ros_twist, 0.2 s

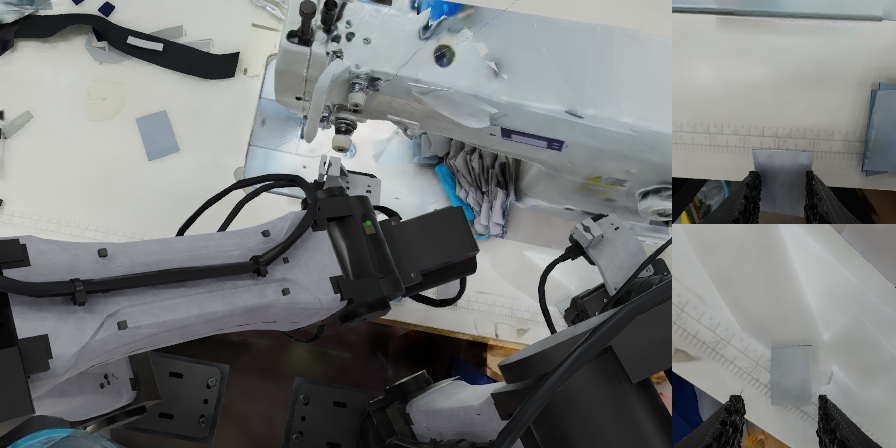R 162 -337 41, 9 10 -99, 61 -79 -2, 37. L 149 -41 65, 26 3 -96, 3 -100 -3, 24. Camera -3 -2 708, 30 -7 -95, 17 -98 12

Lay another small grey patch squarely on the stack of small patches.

right_twist: {linear: {x: 0.001, y: -0.003, z: -0.037}, angular: {x: -0.01, y: -0.01, z: 0.01}}
right_gripper: {position: 0.036}
left_twist: {linear: {x: 0.009, y: -0.135, z: -0.007}, angular: {x: -0.08, y: 0.24, z: -0.01}}
left_gripper: {position: 0.022}
